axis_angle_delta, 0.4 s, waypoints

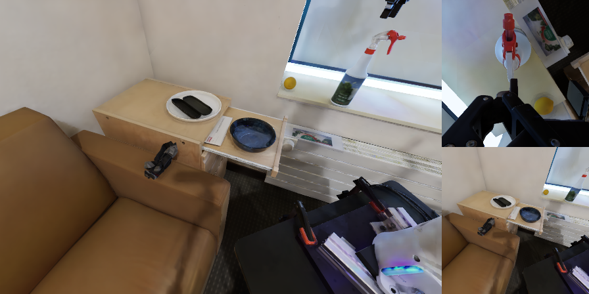R 583 -398 411, 2 0 -100, -23 97 0, 60. Camera 66 415 488, 65 -28 -71, -34 -94 6

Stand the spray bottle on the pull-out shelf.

position: -0.4 -2.4 0.2; rotation: -0.37 0.34 -0.87 0.5; gripper: 6.0
